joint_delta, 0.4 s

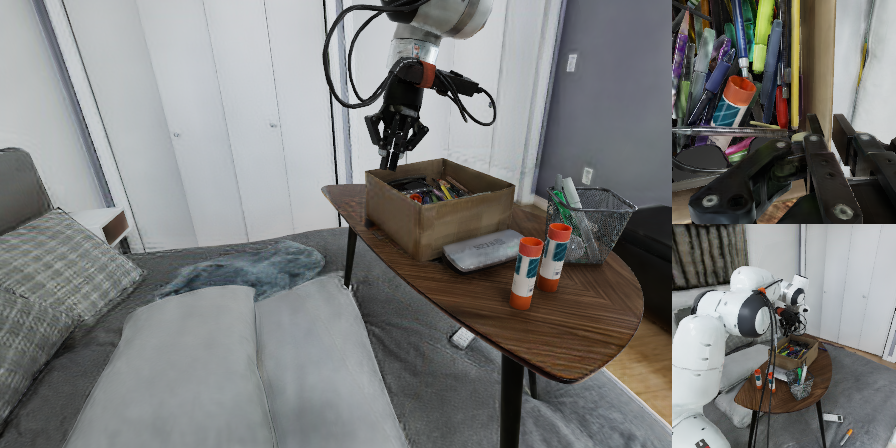R joints 0 23 10 -83 12 105 7, 660 162 139, -7 27 -96, -1 96 27, 16. Camera 34 463 335, 87 -25 -42, -31 -95 -6

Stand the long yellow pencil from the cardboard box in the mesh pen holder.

R509527494534482470527501
